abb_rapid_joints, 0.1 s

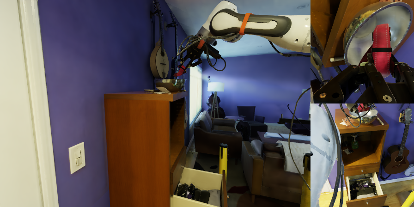R joints 10 -6 -12 -78 2 116 46, 637 -22 743, 69 3 -72, 52 67 52, 28. Camera 142 705 643, 70 -70 -12, -71 -70 -2
MoveAbsJ [10.3,-6.3,-12.2,-78.2,1.6,115.7,46.0], vmax, fine, tool0;
g_MoveTo 27.6;

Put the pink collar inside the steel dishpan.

MoveAbsJ [9.6,4.6,-12.8,-65.3,3.8,111.8,46.5], vmax, fine, tool0;
g_MoveTo 0.4;
